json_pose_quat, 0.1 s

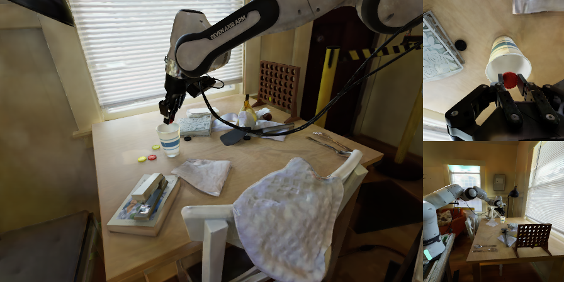R 805 327 143, 33 14 -93, -37 93 1, 29. Camera 167 734 441, 64 -61 -47, -71 -70 -6
{"arm": {"position": [0.805, 0.327, 0.143], "rotation": [0.178, -0.186, 0.966, 0.037], "gripper": 0.029}}

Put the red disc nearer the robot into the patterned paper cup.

{"arm": {"rotation": [0.178, -0.188, 0.965, 0.036], "gripper": 0.000}}
